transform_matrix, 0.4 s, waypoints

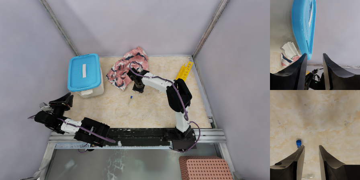R 319 -21 73, 34 0 -94, -32 -94 -11, 25. L 216 423 215, 100 5 -7, 7 -1 100, 28. Camera -108 -23 859, 48 3 -87, 0 -100 -3
right matrix: 0.884 -0.325 0.336 0.319 -0.344 -0.939 -0.002 -0.021 0.316 -0.114 -0.942 0.073; gripper: 0.025
left matrix: -0.045 0.070 0.997 0.216 0.999 -0.007 0.046 0.423 0.010 0.998 -0.070 0.215; gripper: 0.028

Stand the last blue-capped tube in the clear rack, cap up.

right matrix: 0.874 -0.474 -0.110 0.296 -0.466 -0.880 0.085 0.025 -0.137 -0.023 -0.990 0.070
left matrix: -0.044 0.070 0.997 0.216 0.999 -0.007 0.045 0.423 0.010 0.998 -0.069 0.215; gripper: 0.029
